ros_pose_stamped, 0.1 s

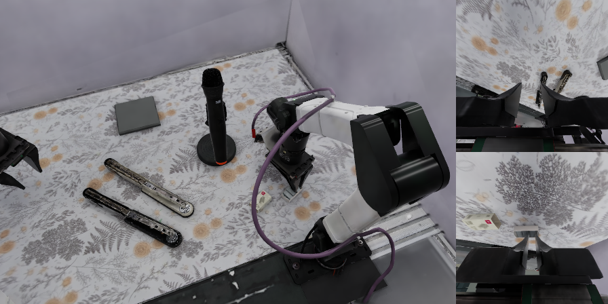R 188 -310 28, -1 1 -100, 35 -94 -1, 14. L 367 295 141, 11 11 -99, 71 -71 0, 46. Camera -124 -19 729, 55 -19 -82, -34 -94 -1
right_pose: {position: {x: 0.1875, y: -0.3104, z: 0.0281}, orientation: {x: -0.984, y: -0.180, z: 0.005, w: 0.004}}
right_gripper: {position: 0.0141}
left_pose: {position: {x: 0.3670, y: 0.2955, z: 0.1413}, orientation: {x: -0.921, y: -0.382, z: -0.073, w: 0.031}}
left_gripper: {position: 0.0462}

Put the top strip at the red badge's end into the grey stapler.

right_pose: {position: {x: 0.1878, y: -0.3111, z: 0.0259}, orientation: {x: -0.983, y: -0.182, z: 0.002, w: 0.001}}
right_gripper: {position: 0.0129}
left_pose: {position: {x: 0.3670, y: 0.2953, z: 0.1413}, orientation: {x: -0.921, y: -0.382, z: -0.073, w: 0.031}}
left_gripper: {position: 0.0465}
